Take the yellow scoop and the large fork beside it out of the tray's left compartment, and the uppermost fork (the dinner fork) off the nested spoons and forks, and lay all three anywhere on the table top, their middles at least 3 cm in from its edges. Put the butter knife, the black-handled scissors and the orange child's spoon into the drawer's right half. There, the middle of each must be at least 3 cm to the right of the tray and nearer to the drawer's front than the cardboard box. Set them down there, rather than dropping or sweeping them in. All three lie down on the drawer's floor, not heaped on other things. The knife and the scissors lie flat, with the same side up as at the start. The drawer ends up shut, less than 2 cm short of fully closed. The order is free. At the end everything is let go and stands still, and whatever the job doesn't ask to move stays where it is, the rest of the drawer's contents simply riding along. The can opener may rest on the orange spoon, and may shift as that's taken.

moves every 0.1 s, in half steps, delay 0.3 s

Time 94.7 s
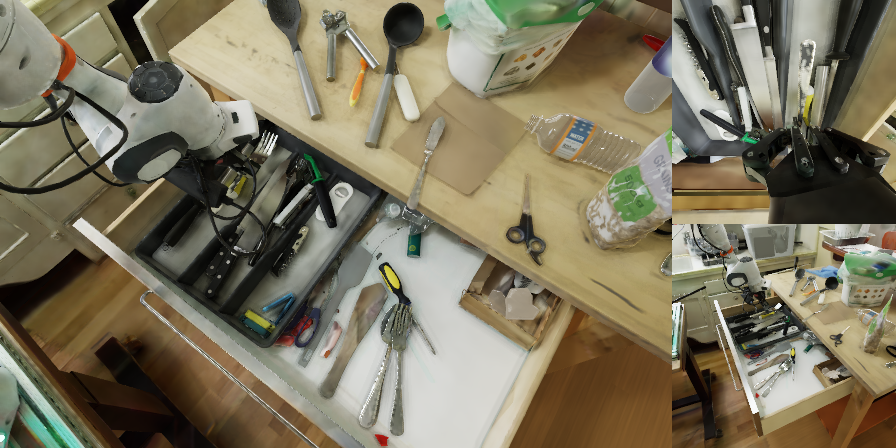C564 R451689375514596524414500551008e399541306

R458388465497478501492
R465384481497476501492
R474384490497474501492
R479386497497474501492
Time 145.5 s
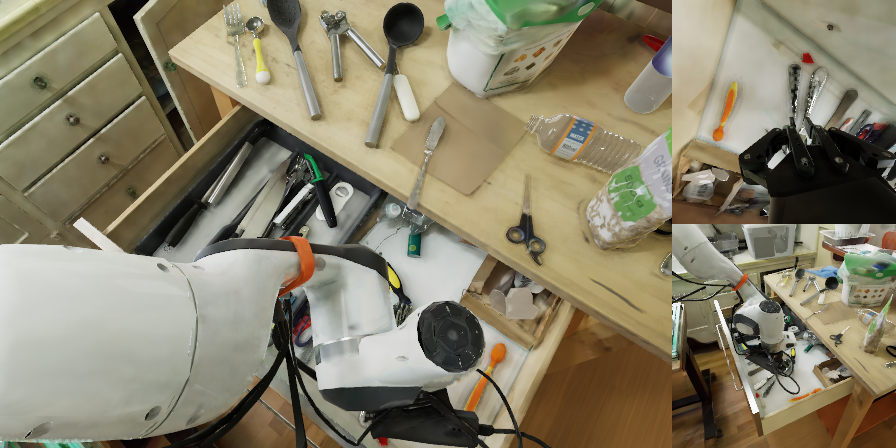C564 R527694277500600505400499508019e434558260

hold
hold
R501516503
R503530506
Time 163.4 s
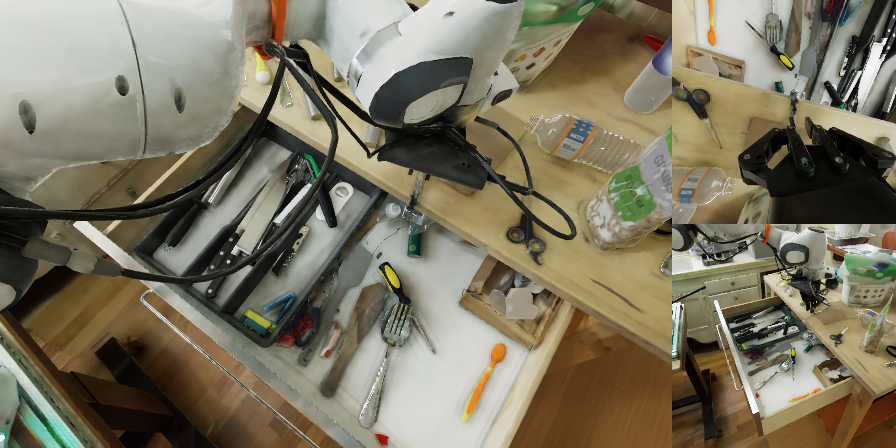C564 R534651350500600507406498534020e430563290

R511516504
R510514503
R510514503
R509514505
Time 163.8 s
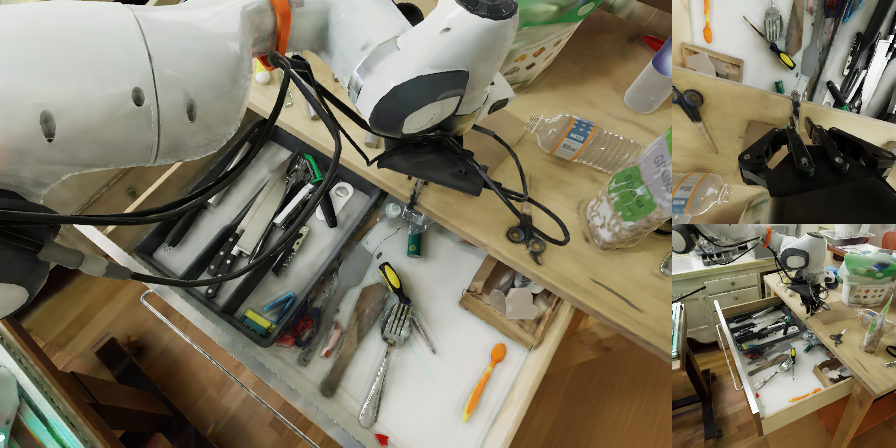C564 R535655350501600507406498534020e430565290

R507514504
R507514504
R507510504
R507506504
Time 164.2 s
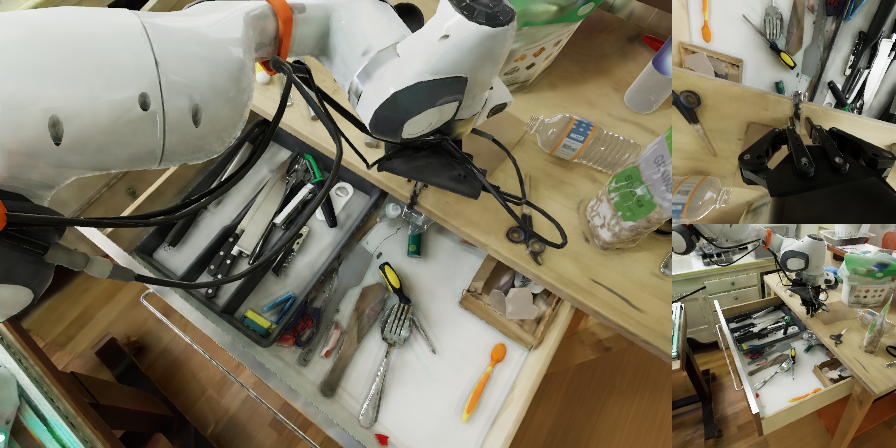C564 R535657350501600507406498534020e431566290

R507504504
R507502504
R507502504502500497480
R503502502502500497480
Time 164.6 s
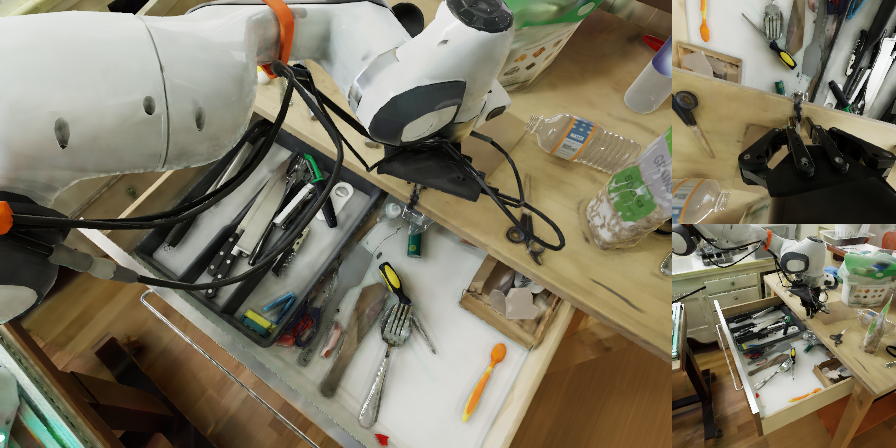C564 R535658350501600507406498534020e431566290

R502502501501500498482
R498504499501500498490
R497504498500500500490
R497504498500500500490
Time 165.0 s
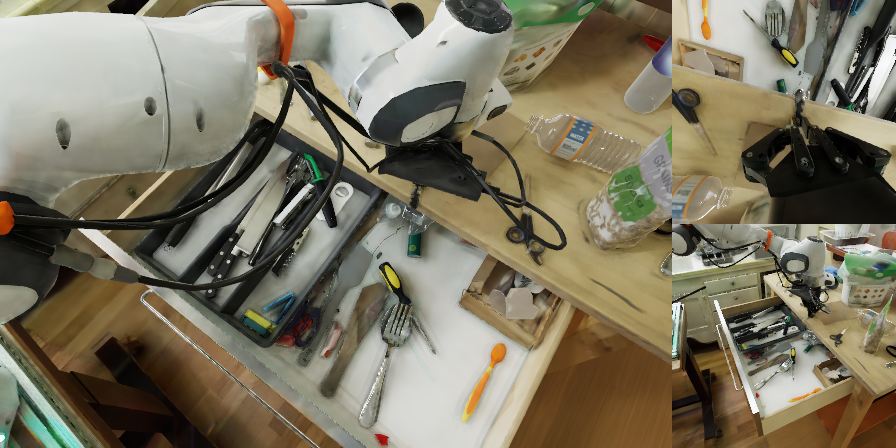C564 R536658350502600508406499535010e431566290

R495504497
R495504497
R495504497
R495504497
R495502497
R495502497
R495502497
R495502497
R495502497
R495502497
R495502497
R495502497
R493482496
R492460493
R493442480
R493424467
R494430440497504501490
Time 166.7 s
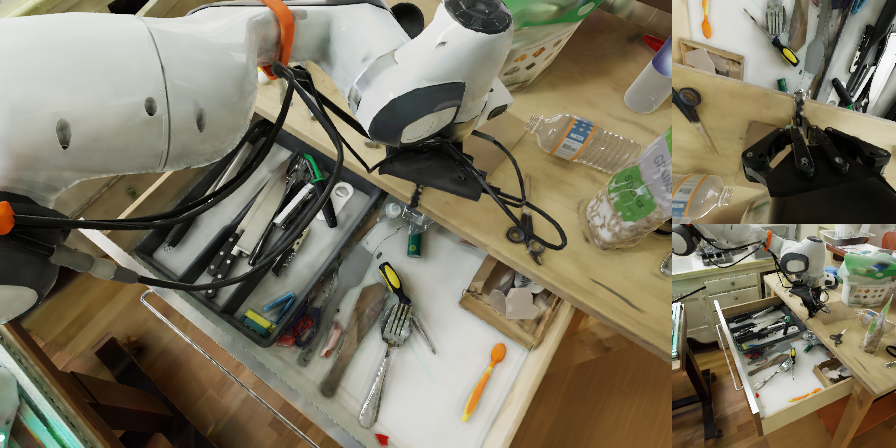C564 R536658351503600508406500535010e431566290

R493444418496506503490
R491462401496506503490
R492476395498506503490
R494484396499506502490
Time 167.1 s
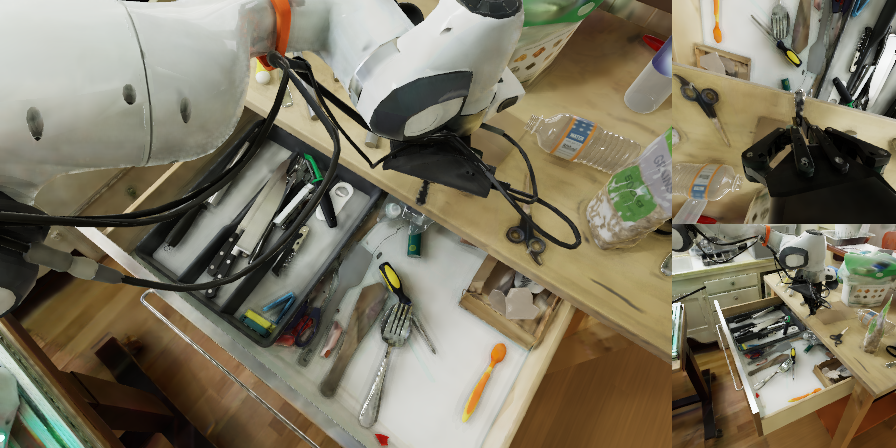C564 R539651347506599509407502536010e430562288

R494486399499506502490
R494484403500504500490
R494482408500504500490
R496482409500504500490
